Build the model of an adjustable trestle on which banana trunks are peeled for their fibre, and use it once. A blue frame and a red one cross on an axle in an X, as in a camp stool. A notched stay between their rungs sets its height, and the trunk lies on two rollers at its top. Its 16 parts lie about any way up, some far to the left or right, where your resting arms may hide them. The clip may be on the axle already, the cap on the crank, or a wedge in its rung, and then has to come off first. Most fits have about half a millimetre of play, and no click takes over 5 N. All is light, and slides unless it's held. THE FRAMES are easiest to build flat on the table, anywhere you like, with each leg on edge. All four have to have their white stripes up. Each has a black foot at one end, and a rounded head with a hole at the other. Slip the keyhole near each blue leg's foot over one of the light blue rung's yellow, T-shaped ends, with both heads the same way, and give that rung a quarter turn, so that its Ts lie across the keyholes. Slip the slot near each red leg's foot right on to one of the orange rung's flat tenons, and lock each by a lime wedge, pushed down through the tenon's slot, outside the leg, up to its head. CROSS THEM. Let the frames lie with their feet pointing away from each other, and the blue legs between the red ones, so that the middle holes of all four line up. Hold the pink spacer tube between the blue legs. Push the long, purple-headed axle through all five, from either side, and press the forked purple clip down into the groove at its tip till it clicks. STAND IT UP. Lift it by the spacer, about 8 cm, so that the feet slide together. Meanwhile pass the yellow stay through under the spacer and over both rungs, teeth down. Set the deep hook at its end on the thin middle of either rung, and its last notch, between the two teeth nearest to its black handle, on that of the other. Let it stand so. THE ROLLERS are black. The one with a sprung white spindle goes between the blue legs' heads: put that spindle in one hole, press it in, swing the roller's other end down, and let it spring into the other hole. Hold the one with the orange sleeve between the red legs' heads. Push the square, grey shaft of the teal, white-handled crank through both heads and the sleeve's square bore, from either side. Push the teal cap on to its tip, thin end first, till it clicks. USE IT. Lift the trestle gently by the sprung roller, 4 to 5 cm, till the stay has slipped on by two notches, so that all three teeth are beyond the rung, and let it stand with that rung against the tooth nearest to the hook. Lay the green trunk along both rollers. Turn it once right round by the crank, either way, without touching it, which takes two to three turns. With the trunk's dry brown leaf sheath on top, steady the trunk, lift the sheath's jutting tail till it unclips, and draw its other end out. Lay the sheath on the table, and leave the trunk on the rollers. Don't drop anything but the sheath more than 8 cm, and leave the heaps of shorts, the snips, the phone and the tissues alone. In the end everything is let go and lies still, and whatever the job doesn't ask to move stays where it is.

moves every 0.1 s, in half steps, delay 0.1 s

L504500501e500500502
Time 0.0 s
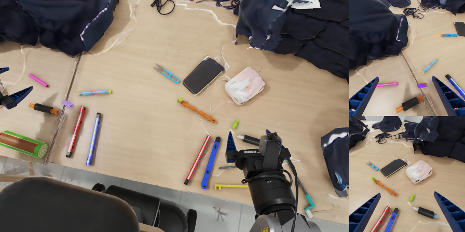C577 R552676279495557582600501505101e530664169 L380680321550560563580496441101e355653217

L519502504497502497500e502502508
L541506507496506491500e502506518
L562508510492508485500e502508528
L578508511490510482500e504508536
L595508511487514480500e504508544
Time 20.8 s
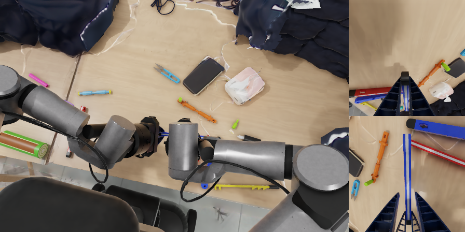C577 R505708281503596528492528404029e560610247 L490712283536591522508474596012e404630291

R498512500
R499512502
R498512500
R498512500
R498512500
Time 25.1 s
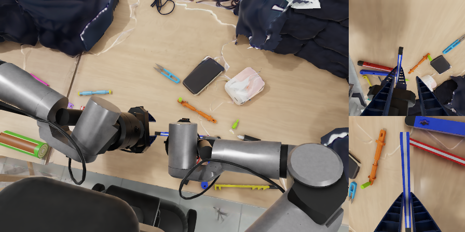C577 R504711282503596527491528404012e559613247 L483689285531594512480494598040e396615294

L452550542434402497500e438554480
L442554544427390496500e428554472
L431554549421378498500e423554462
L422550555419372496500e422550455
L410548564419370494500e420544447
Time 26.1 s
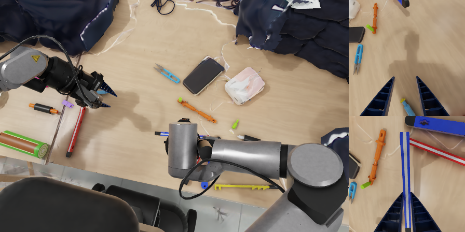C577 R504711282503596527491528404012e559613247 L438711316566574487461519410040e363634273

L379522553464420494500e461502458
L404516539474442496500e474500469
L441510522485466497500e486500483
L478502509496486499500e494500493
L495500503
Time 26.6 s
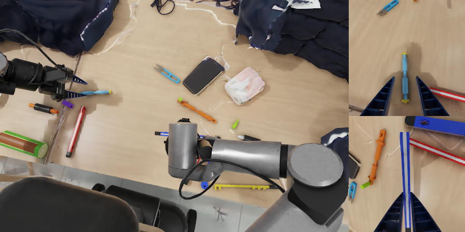C577 R504711282503596527491528404012e559613247 L418715324571571504506500400040e356634266

hold
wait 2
R500502500500502502490e502500500
R500504502499510502490e500502500
R500508502497520505490e497506503
R497510505496528507490e493510506
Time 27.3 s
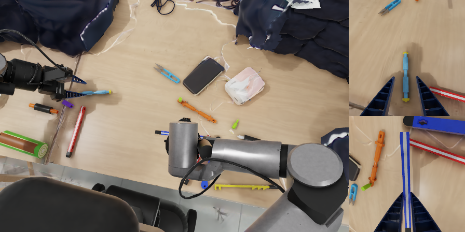C577 R505712282503596527486527405012e559613247 L418715324571571504506500400040e355634265

R495514505494536510490e491512506
R494516508496544509490e490516509
R493518506494550510490e486518509
R491520506493556512490e486518509
R492522508493560512490e485520508
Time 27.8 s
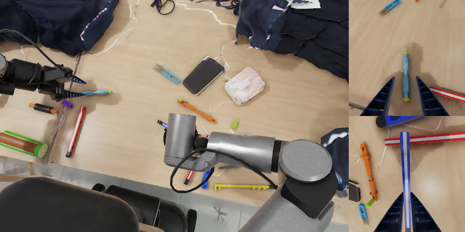C577 R504716284505598520442519421012e556617250 L418715324571571505506500400040e355634265

R489522507493562512490e485520508
R489522505493562512490e483520508
R488522503492562510490e483520508
R486520501492564510490e483522508
R486520501492562508490e483522506
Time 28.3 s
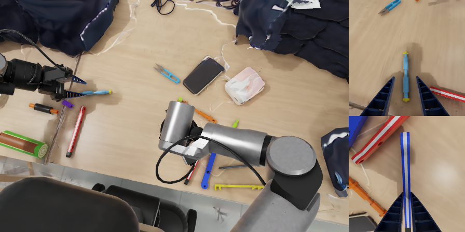C577 R501721286504599511406508467012e552621252 L418715324571571505506500400040e355634265

R485518499492558508490e483520506
R485516497492554508490e485518506
R485516497491548506490e486516503
R485514499493540506490e486516503
R489510496495534503490e490512502
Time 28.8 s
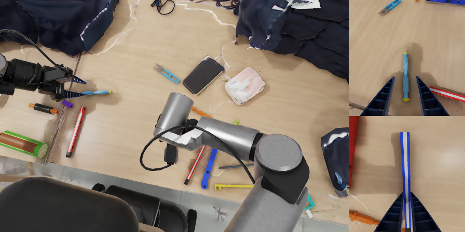C577 R498724286502600502401501514012e548625253 L418715324571571505506500400040e355634265

R491508496495526503490e494508501
R493506497497514503490e496506501
R498504499e498504500
R497502497
R497502497
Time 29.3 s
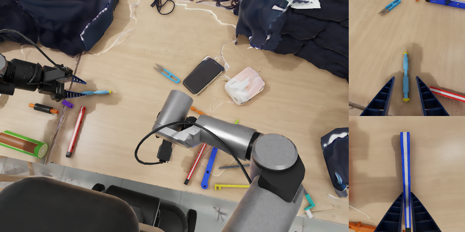C577 R497725286501600500403501526012e547626253 L418715324571571505506500400040e356635265

R497502497
R497502497
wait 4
L500512500500500500491
L500524500500500500491
L505532497500500500495
L509532496
L508526498
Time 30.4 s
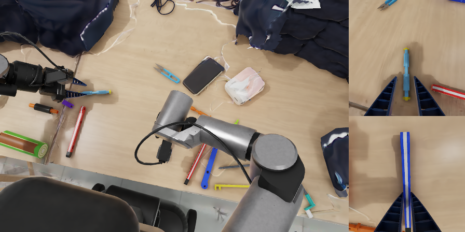C577 R497725286500600500403500526012e547627253 L416720325570571505507501400031e357637265

L508526498
L508528498
L509530496
L510522498
L510510498498502499468
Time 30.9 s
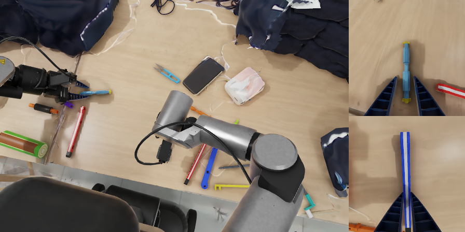C577 R497726286500600500403500526012e547627253 L416726325570571505507501400031e360640266

L510502498500502498468
L510502498500502498483
L509502496500500498488
L510502498500500498488
L507502496500500498488
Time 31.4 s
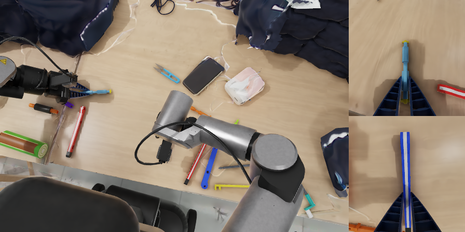C577 R497726286500600500403500526012e547627253 L417726325570571505506501400013e360640266

L505454497
L503408497
L494430508
L495478503
L496500499
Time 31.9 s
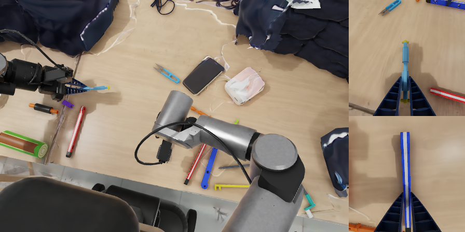C577 R497726286500600500403500526012e547627253 L418715324571570505506500400013e355635265

L494498501
L494498501
L494498501
L497498503
hold
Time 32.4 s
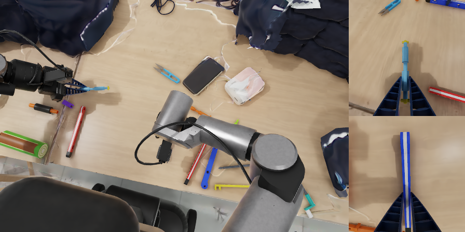C577 R497726286500600500403500526012e547627253 L418715324571571505506500400013e356634266

hold
L518494498498504500490e505500505
L562482486496510499490e514500515
L616464471495518497490e522502526
L642454459498522499490e530504530
L628452460500520498490e527502529
L585466470501516498490e521500522
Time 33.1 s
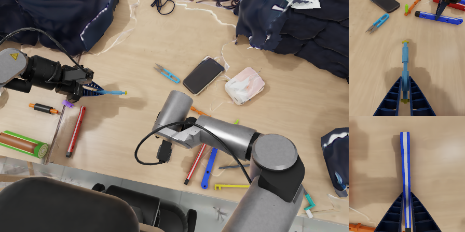C577 R497726286500600500403500526012e547627253 L441707318570571494495496400013e359634270

L540486487501508498490e511502510
L513498495
L509500496
L507500496
L507500496
L507500496
L505500497
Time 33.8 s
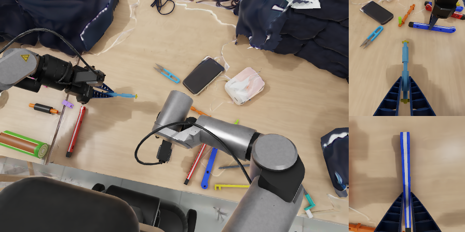C577 R497726286500600500403500526012e547627253 L445705316570571492491497400013e361634272

L503500497
hold
hold
L516514498500502500490e512510506
L556548487502508500490e542538513
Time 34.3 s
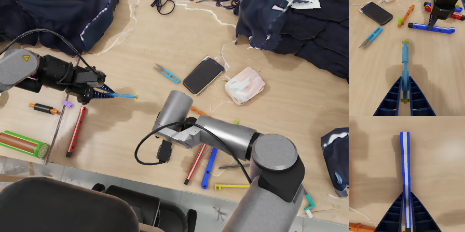C577 R497726286500600500403500526012e547627253 L447706316570571491491497400013e365637272

L602580472502514500490e578564519
L632590451502520500490e603572517
L629578445504522501490e601560511
L589548459504516501490e571536506
L535518484502506500490e528512504
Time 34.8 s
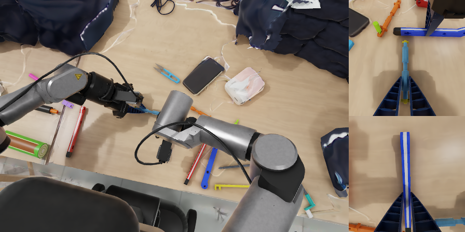C577 R497726286500600500403500526012e547627253 L475725305568571483475500403013e381649275

L504504501
L497502505
L497500505
L497500505
L497500505
L497500503
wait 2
R496500501
R492498502500500502490
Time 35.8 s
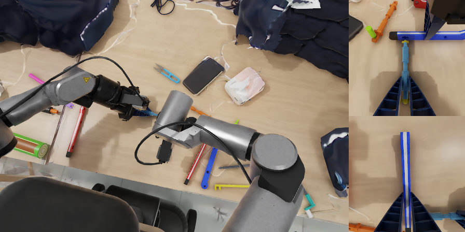C577 R497726286500600500403500526012e547627253 L475725305568571483475500403013e384650276

R493498504
R493498504
R491498504500500502490
R491498506
R491498506
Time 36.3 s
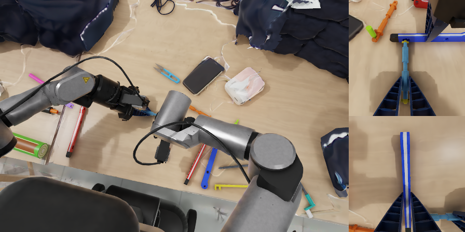C577 R495726286499600500403499526012e546627254 L475725305568571483475500403013e384650276

R491498504
R493498506
R491498506
R489498507
R489496507
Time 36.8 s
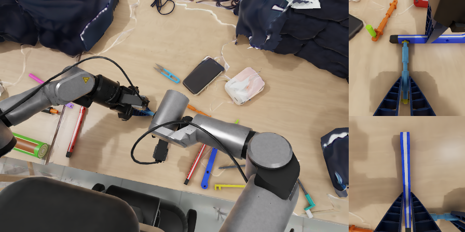C577 R493726286499600500403499526012e545627254 L475725305568571483475500403013e384650276

R489496505
R487498505
R491498504
R491498504
R491498504
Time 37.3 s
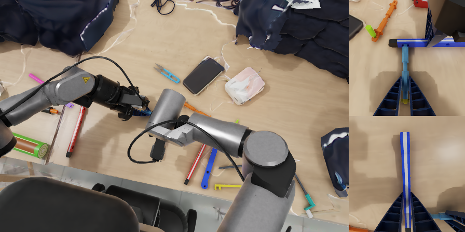C577 R491726287499600500403499526012e543628255 L475725305568571483475500403013e384650276

R491498504
R495498503
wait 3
R500502500 L502502500
R500504500 L502506500
R500504500500500500514 L502506500500500500514
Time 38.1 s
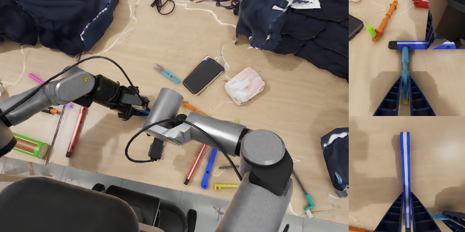C577 R490726287499600500403499526012e542628256 L475726305568571483475500403013e384650276

R498502500500500500507 L500504500500500500512
L500502498500502500509
L499502496
L501502496
L501502496
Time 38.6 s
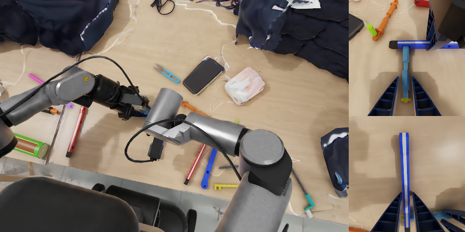C577 R490726288499600500403499526019e542627256 L475726305568571483475500403024e384649276

hold
R502456500 L500456498
R502412500 L500410498
R498432509 L496434509
R498476509 L494482508
L492502502
L492502502
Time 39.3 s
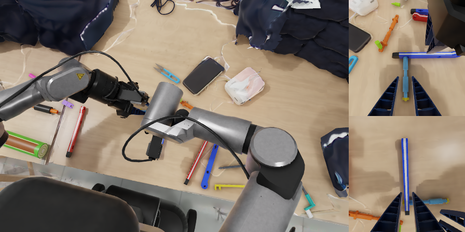C577 R490715287499600500403499526019e544622256 L476714304569571482474500403024e380645278

L492502502
L492502502
L494502501
L496502501
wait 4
R515502492496498501500e509498496
R554508475487498499500e529490485
